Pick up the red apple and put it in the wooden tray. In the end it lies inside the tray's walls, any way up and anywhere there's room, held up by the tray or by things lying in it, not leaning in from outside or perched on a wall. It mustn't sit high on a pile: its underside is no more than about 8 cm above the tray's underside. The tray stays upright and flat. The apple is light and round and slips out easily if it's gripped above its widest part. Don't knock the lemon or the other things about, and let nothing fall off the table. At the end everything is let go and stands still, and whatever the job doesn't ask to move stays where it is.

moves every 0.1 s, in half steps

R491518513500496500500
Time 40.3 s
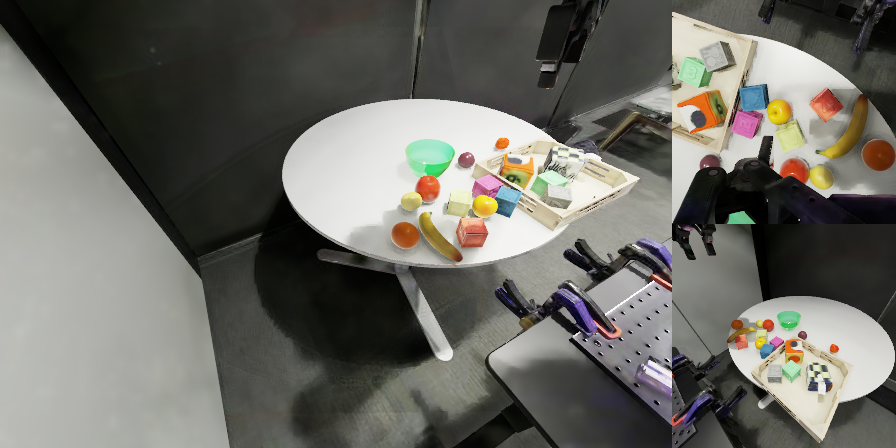C545 R581544365515599501427512432088e637450269

R483534525503492501500
R464568552504480500500
R452596573507468501500
R443622590509456500500
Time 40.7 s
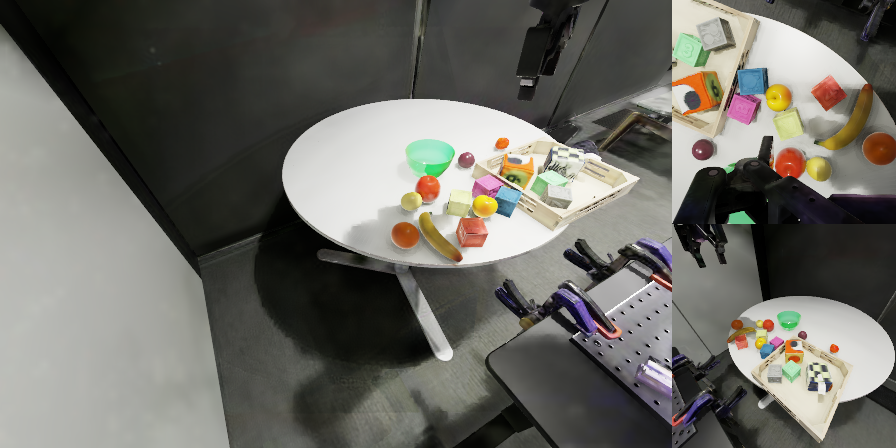C545 R576552371514599504433513427088e634449276

R438638599509446500500
R434644605511438499500
R432642606512434501500
R431640609512434501500
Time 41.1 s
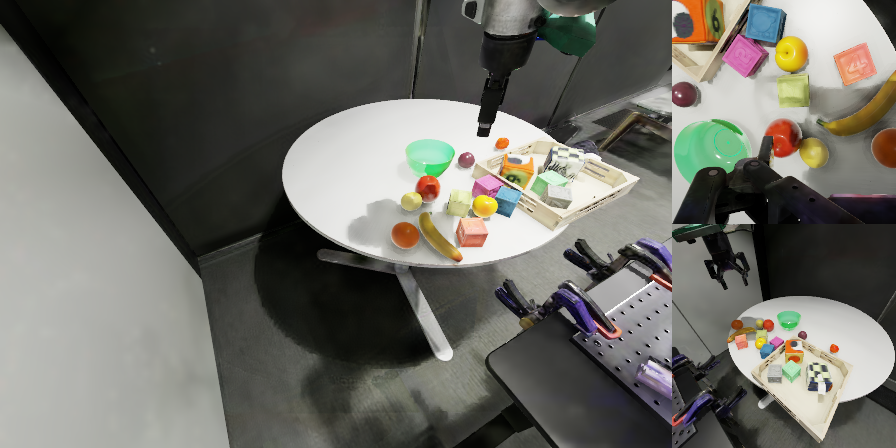C545 R567573385510599513457516411088e624451292

R435640612512434501500
R443644610512438501500
R449648605512442501500
R461642593510452502500
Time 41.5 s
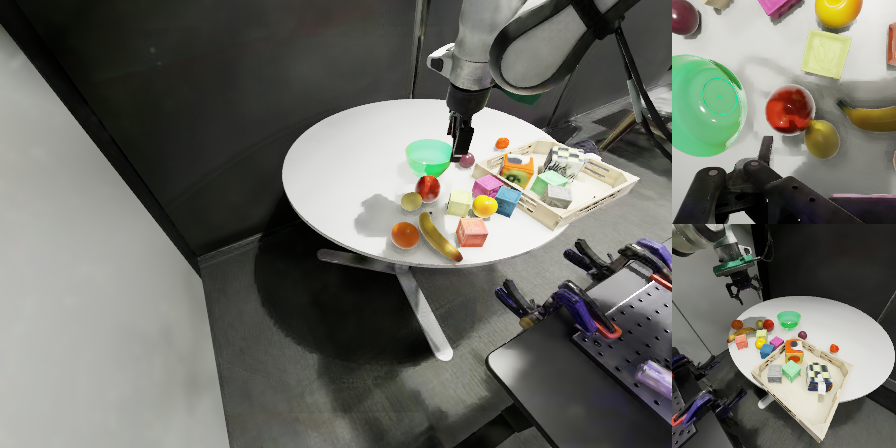C545 R559593397504598521484521403088e614459310

R471632580507460501500
R481606564507474501500
R489582552504484500500
R491548537504490500500
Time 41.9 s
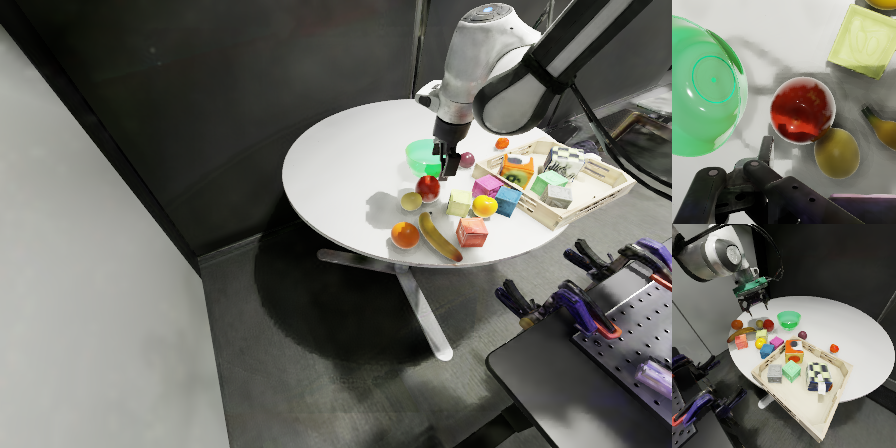C545 R557610404502598522496522403088e608468323

R493520528504494500500
R494502520505494502500
R496496515504496500500
R499494512
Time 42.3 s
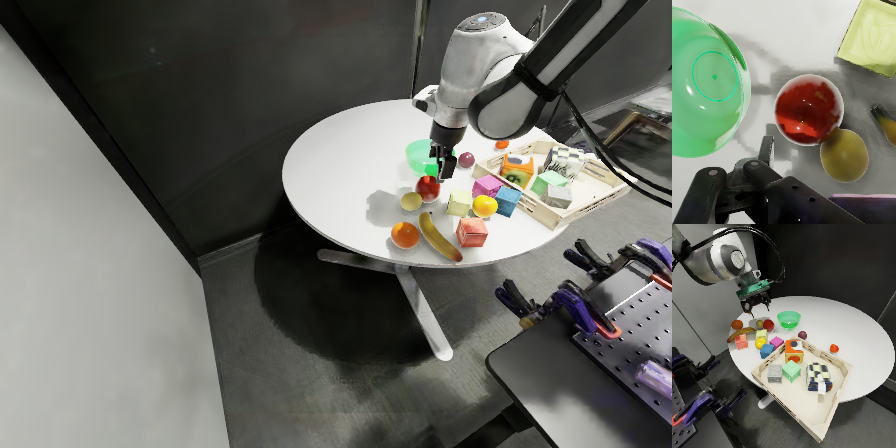C545 R556612406501597523497523403088e607470325

R501496511
R502498508
R500500504
hold
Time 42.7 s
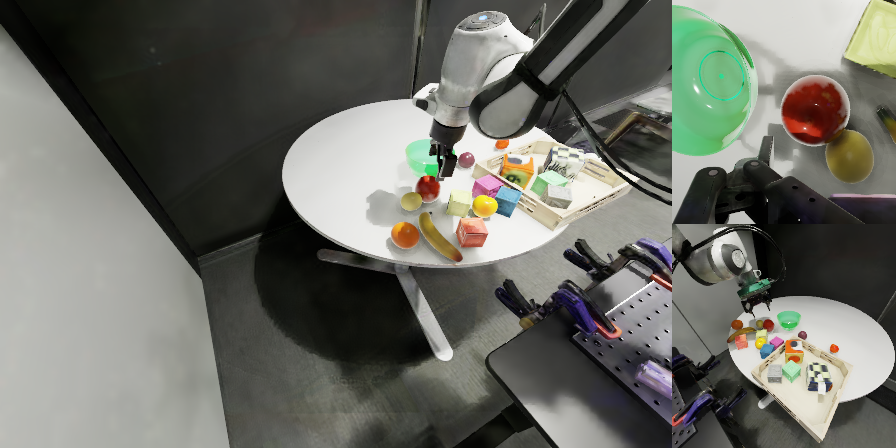C545 R556612407501597524498524403088e607470325

hold
hold
hold
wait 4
R494512507498488492500
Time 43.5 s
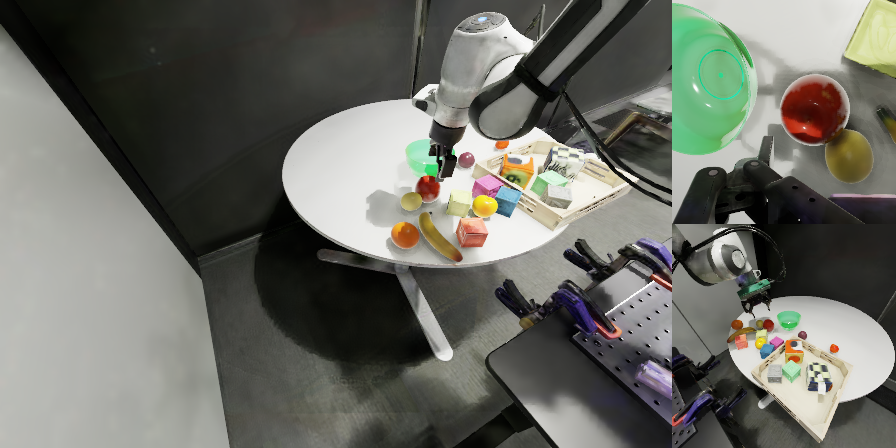C545 R556612407501597524499524403088e606471326

R489524514495478485500
R487534519493466475500
R487542519491462467500
R485544520489458463500
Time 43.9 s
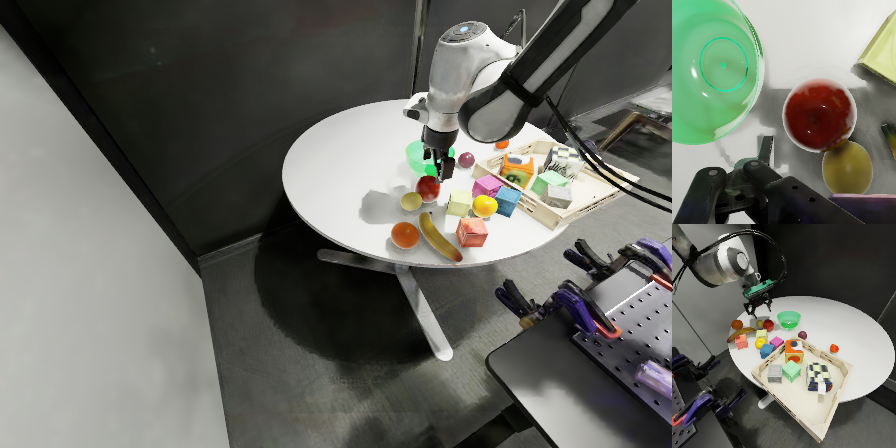C545 R555616409508597523517521404088e604474328

R486546517489458463500
R491556519492466468500
R498564521493474475500
R507568521494486483500
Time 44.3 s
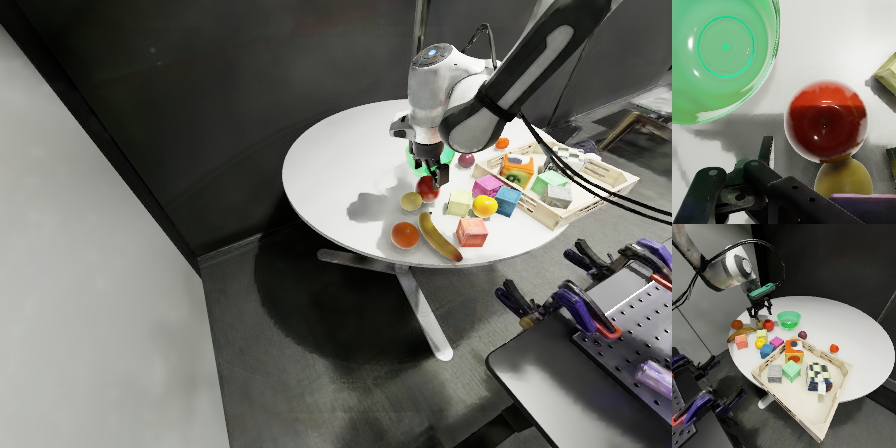C545 R553624411517596522537515408088e599482332

R512566521495494489500
R514554520497498493500
R512544516
R509532514
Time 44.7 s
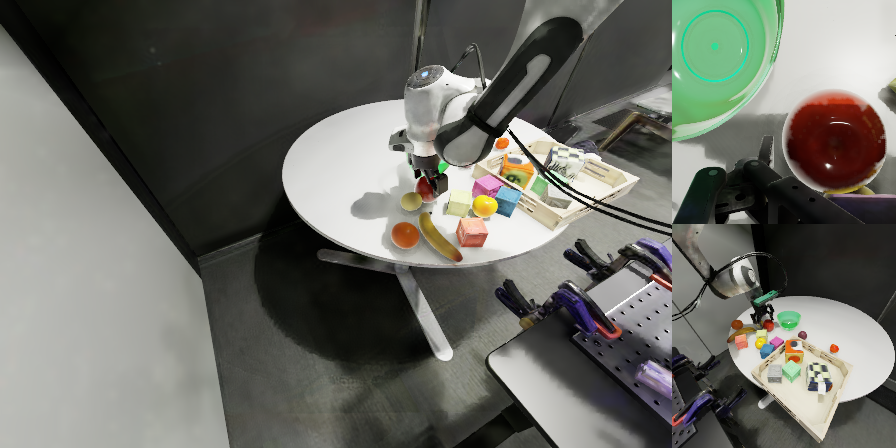C545 R555633413520596521539512409088e596488336

R505524511
R503518507
R503514505
R502510504501500502460
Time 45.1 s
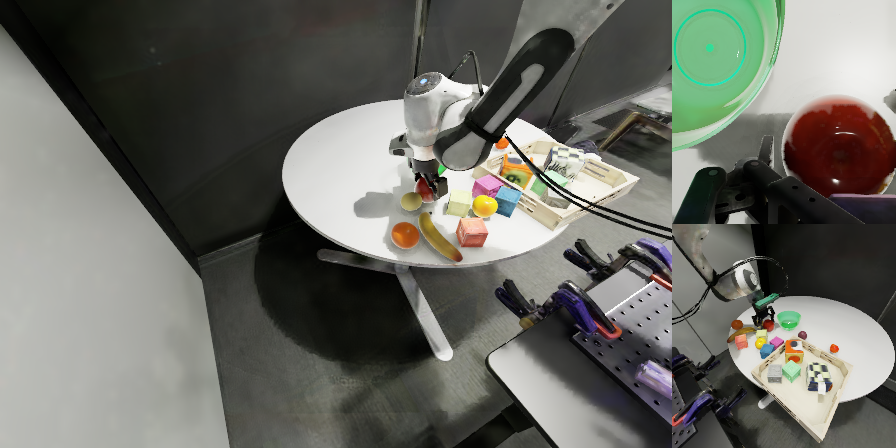C545 R556636414521596521539511409086e596490337

R502504504501500502460
R502502504501502502460
R501500502501502502460
R501500502500502500460
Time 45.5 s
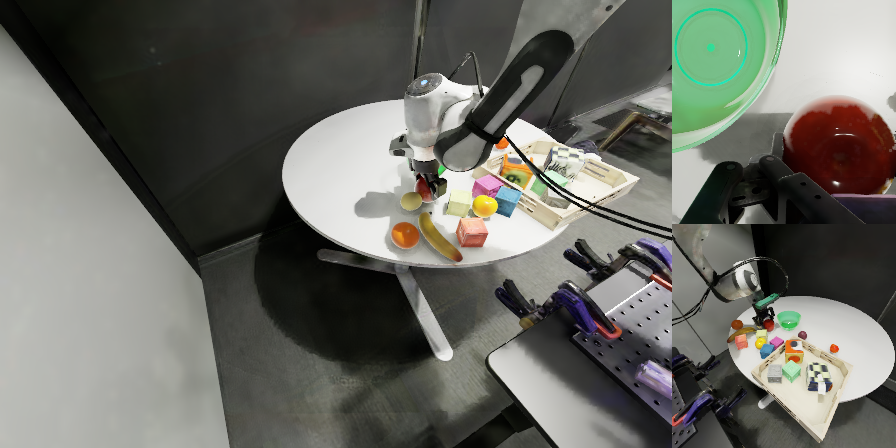C545 R556636414521596521540512409074e596491337

R501502502500502500460
R501502502500502500460
hold
hold
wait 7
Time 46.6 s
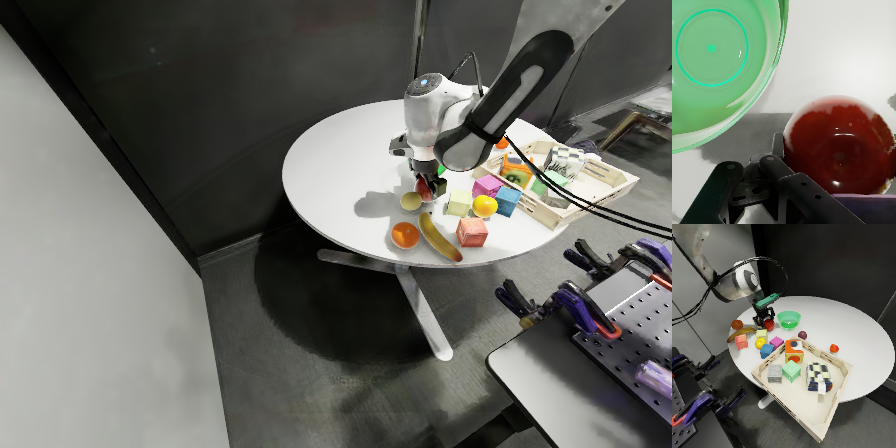C545 R556636414521596521539512409073e596491338

R502486499
R502472499
R502440499
R502412495
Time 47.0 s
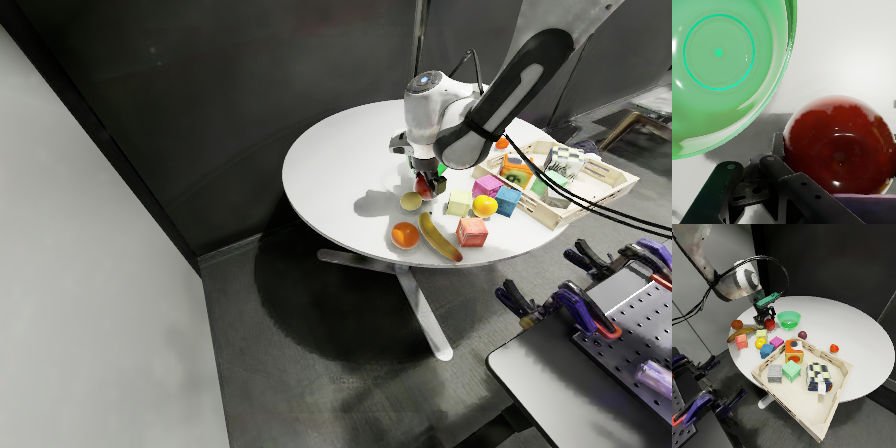C545 R556634416520595522538513409073e597490337

R514372487498504501490
R526340479496506502490
R568342466495522504490
R608354452493536510490
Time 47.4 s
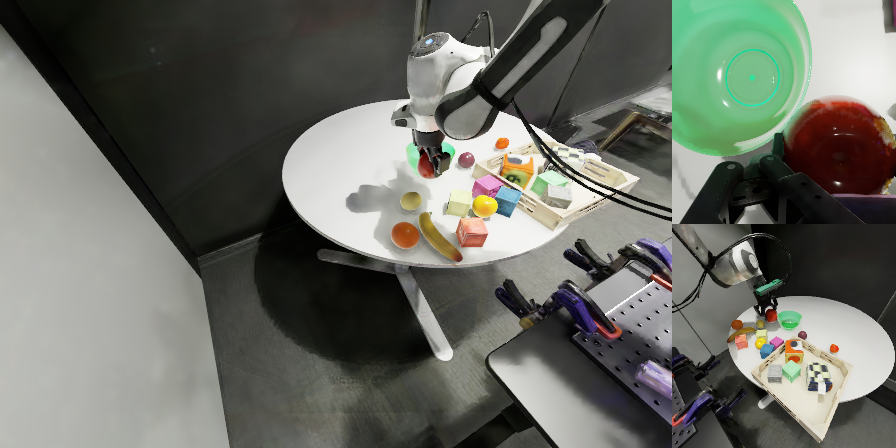C545 R559616420521595523532516406073e602481333

R647398441491550513490
R670436434491562518490
R677464431491572519490
R669480433494576520490
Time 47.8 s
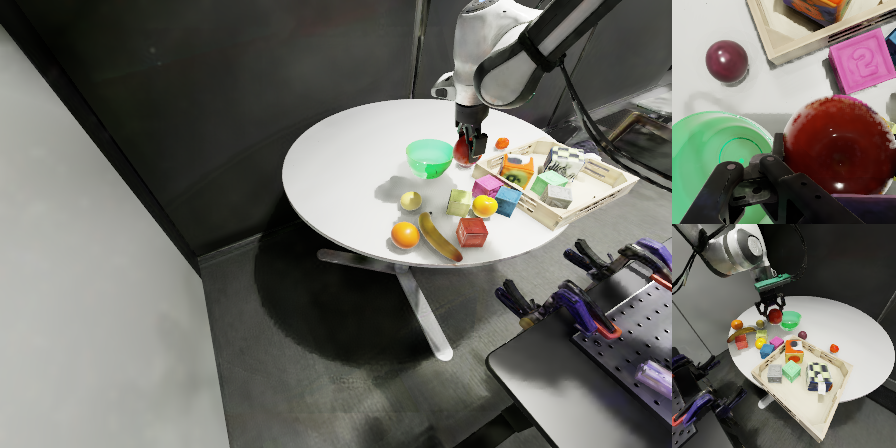C545 R584608417521597514501514401073e613470328

R657484438498578523490
R645484442500578524490
R640482446500580524490
R637480448502580523490
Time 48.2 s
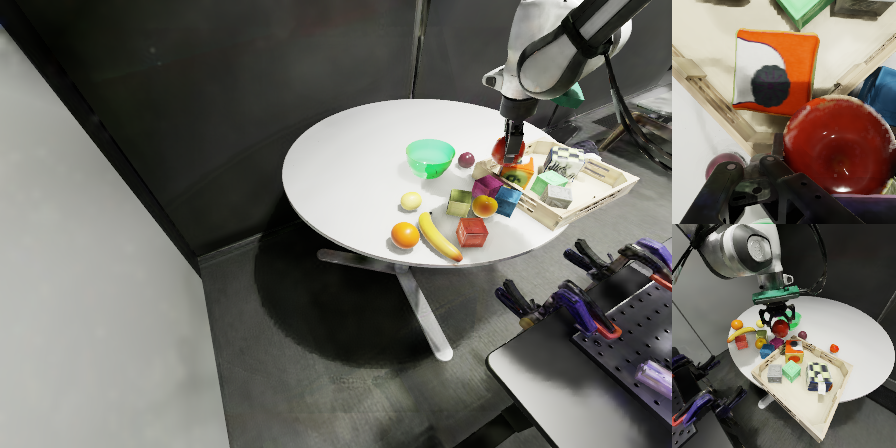C545 R608609413516599505461511409073e622466326

R640478450502580523490
R641480452502580523490
R646480454502578523490
R649480455503576521490
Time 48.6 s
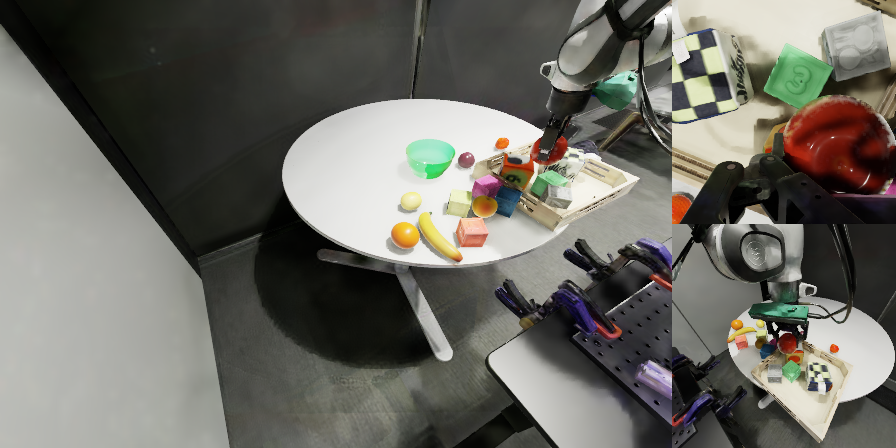C545 R632609410509600499428506431073e631464324

R646484459504568518490
R643486460504560518490
R617500463504542514490
R599510467505528511490
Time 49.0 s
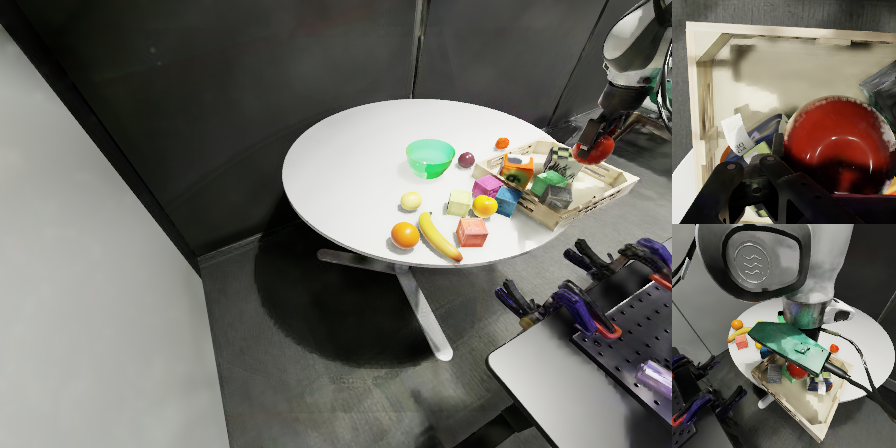C545 R657609407503600498410501456073e639463324

R559526475504512509490
R529538482505504506490
R503532488504500505490
R490520492504498505490
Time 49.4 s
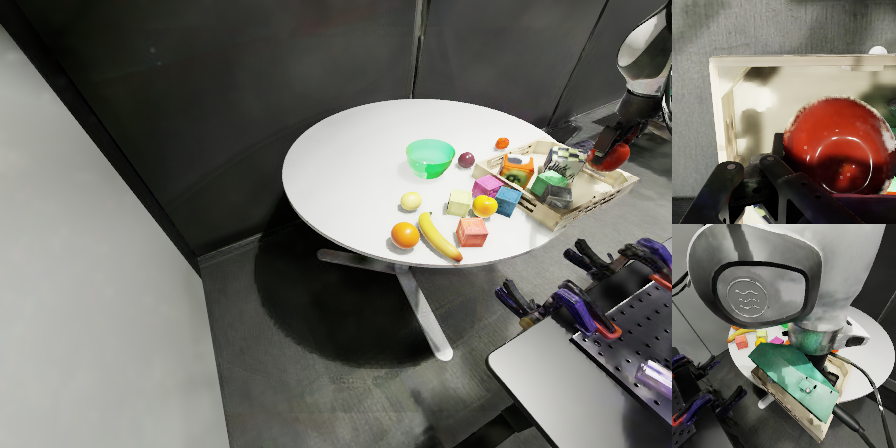C545 R664613405502600498408501460073e642465326

R484504494504498505490
R485494496504498505490
R483490497504498505490
R483488497504498505490
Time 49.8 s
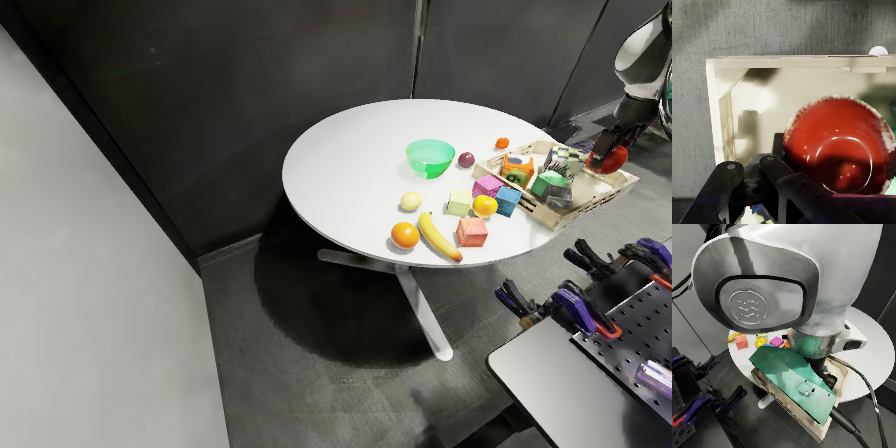C545 R664615404501600498408500460073e642466327

R485490496504498505490
R488490492
R491490491
R496492491
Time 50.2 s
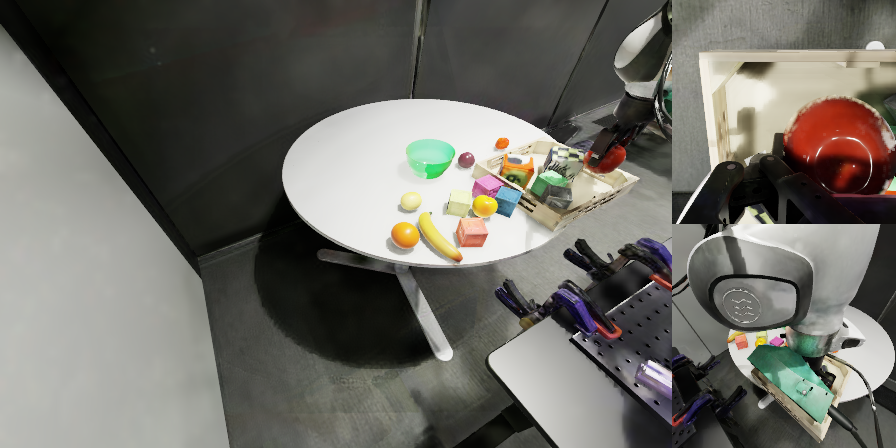C545 R663614404499600500409499459073e642465326

R499494494
R500496496
R500500500
hold
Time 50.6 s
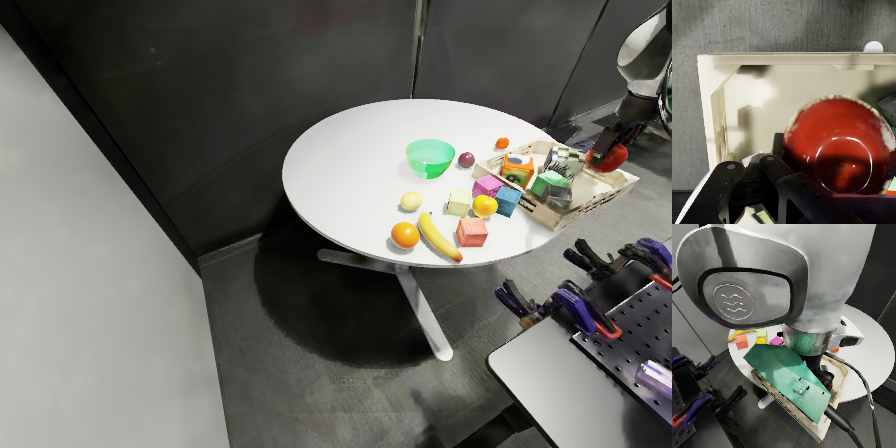C545 R662613403499600500409499459073e641465325

R501504502
R501504502
R501504502
R501504502
R501504502
R501504502
R501504502
R504524509
R507542515
R507566515497500499490
R507582515
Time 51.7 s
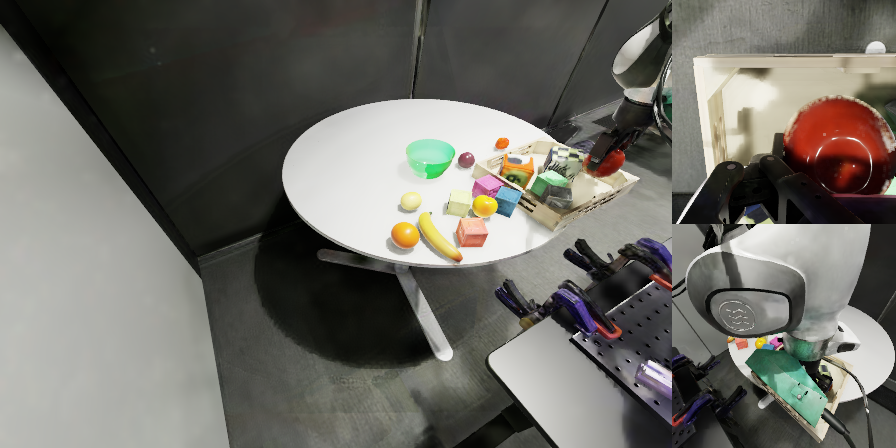C545 R663618403500600500409500459073e642467328

R506582517
R506578517
R506564517
R505552515
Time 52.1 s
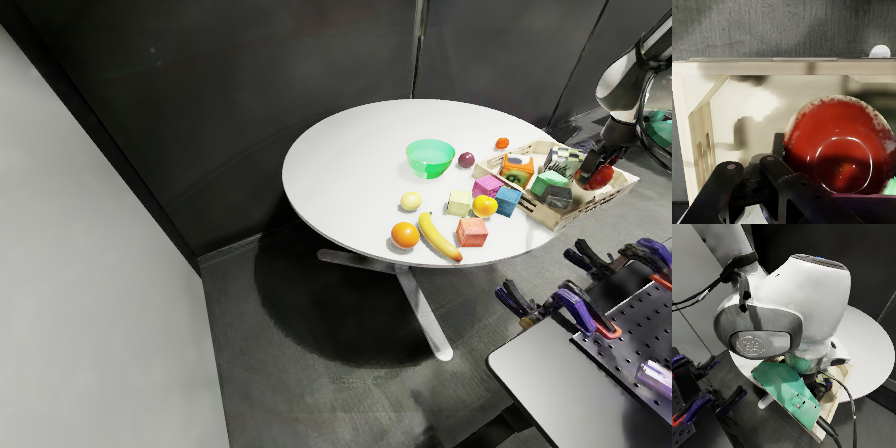C545 R663628403501600499409500459073e642473335

R505540515
R504530514
R505524511
R504520509
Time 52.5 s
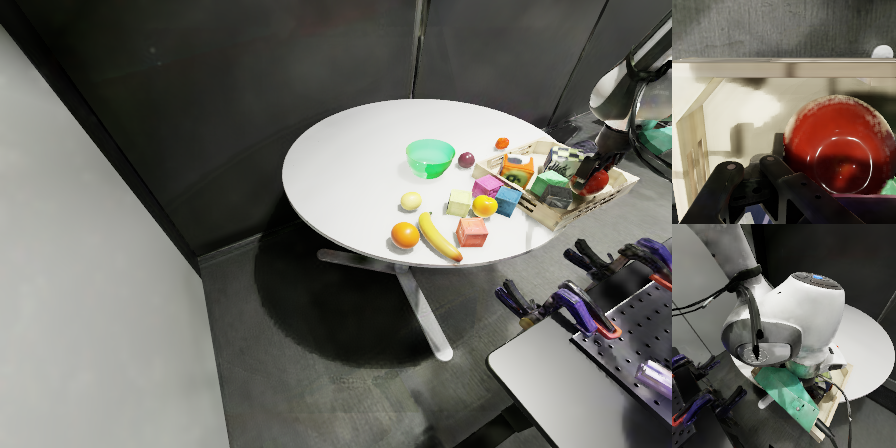C545 R663633404501600499409500459073e642476338

R504514509501502502515
R504510509501502502515
R504508509501500502515
R502506510501500502509
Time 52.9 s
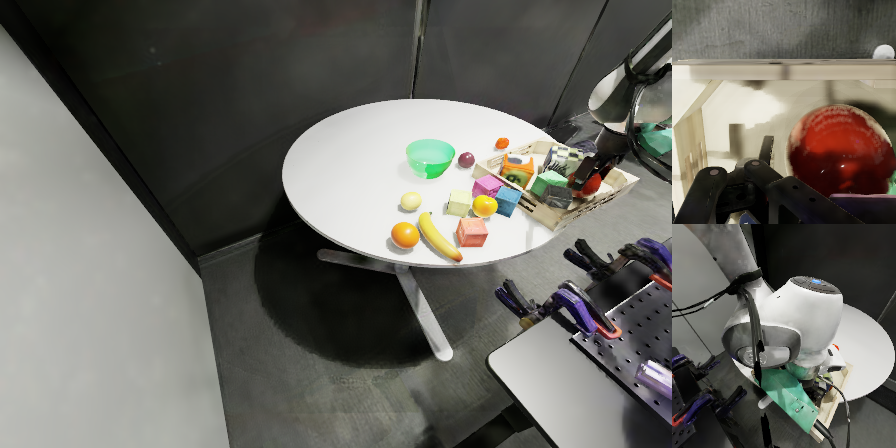C545 R663634404501600499409501459087e643477339

R502506510
R502506508
R503506507
R504504505
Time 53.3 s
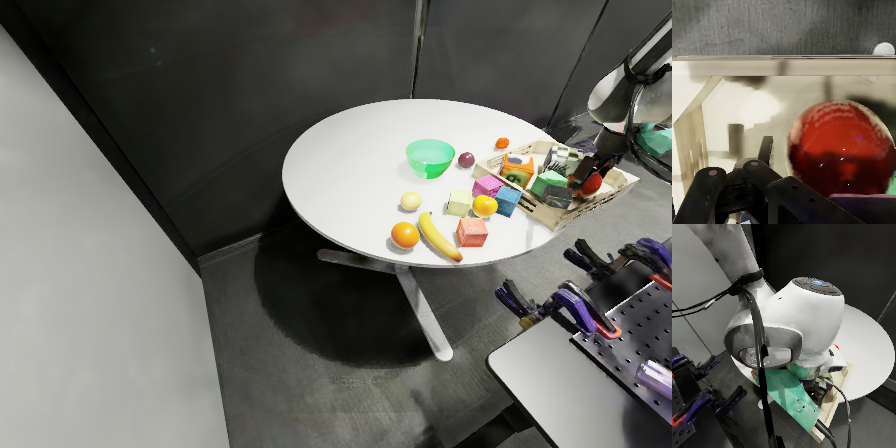C545 R663634405500600500409500459088e643477339

R503502503
hold
hold
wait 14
R499480498
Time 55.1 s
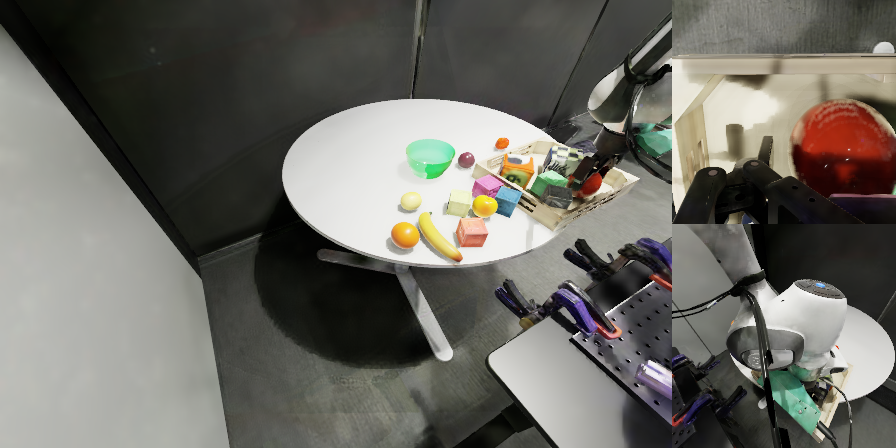C545 R663635405500600500409500459088e644477339

R499464498
R500428500
R501398497
R502374495
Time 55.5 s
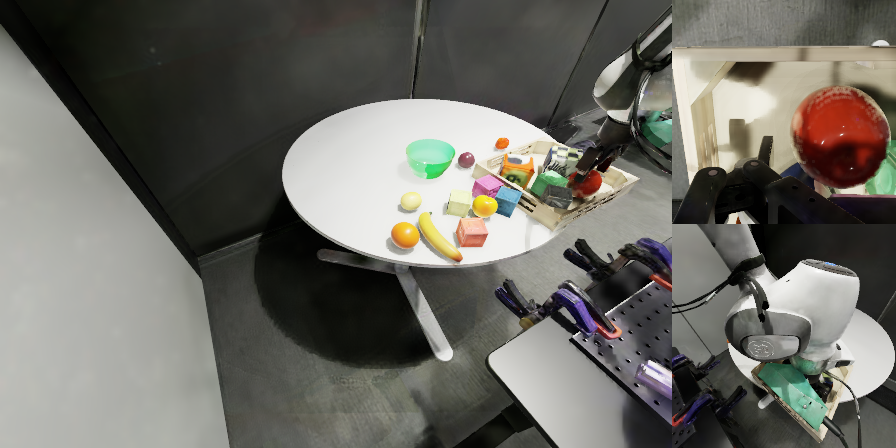C545 R663627407499600499409499459088e643473335

R501362488
R499378483
R498398481
R498438481
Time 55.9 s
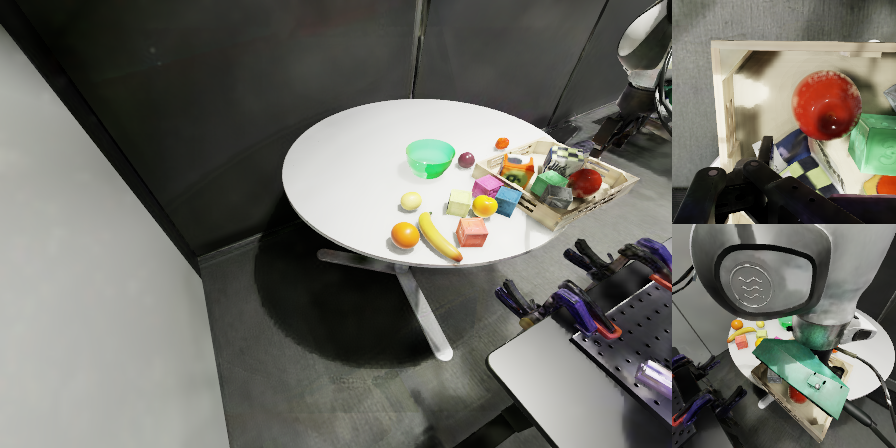C545 R663609407499600500409499458088e642464325

R499470483
R500492485
R500502487498504496500
R498502492
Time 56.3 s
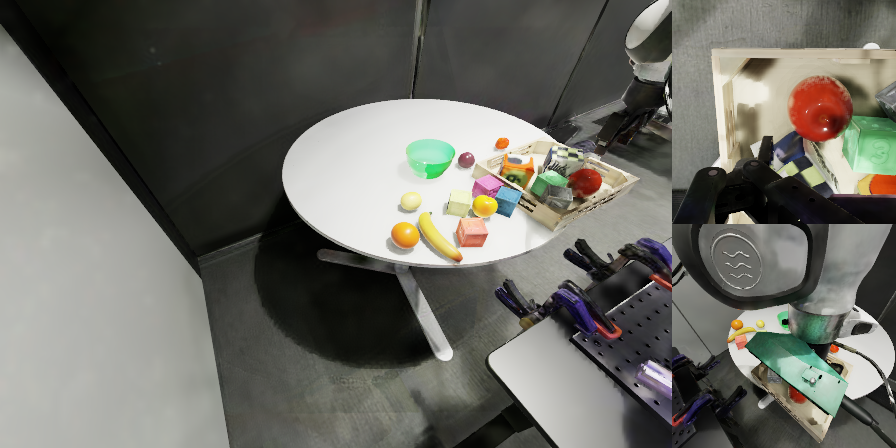C545 R663607405499600499409499459088e641462322

hold
R502496504
R503494505
R503496503
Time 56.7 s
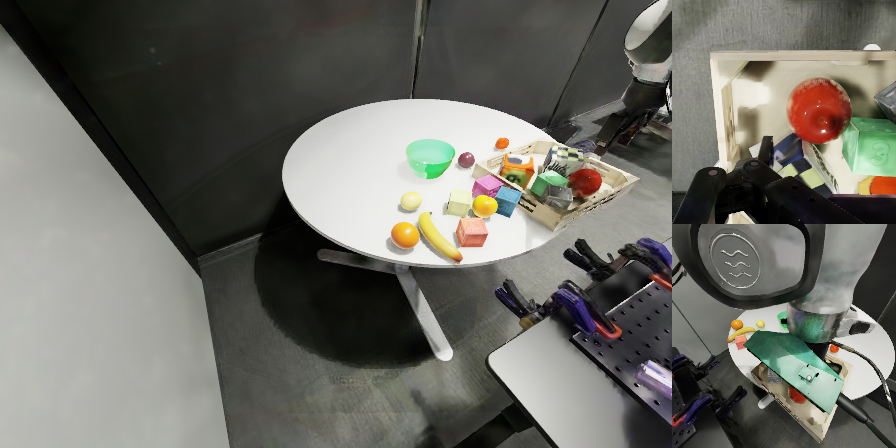C545 R663607405500600499409499459088e641462322

R502498504
hold
hold
hold
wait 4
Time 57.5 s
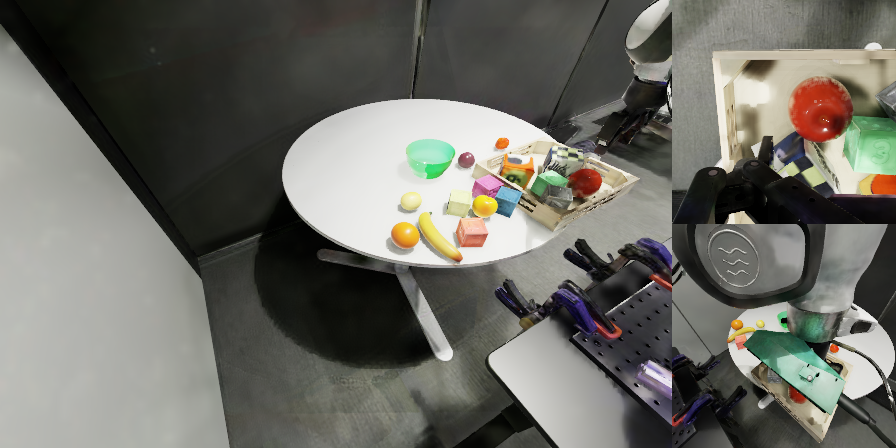C545 R663607405500600499409500459088e641462322

hold
hold
hold
hold
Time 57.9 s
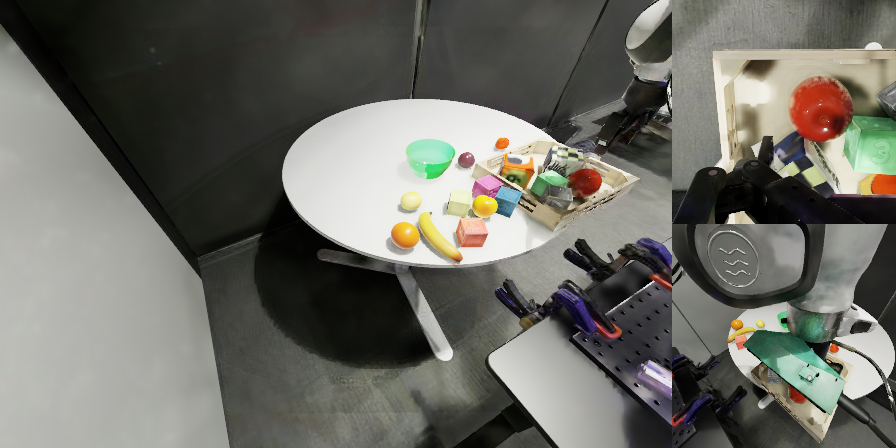C545 R663607405500600499409500459088e641462322

hold
hold
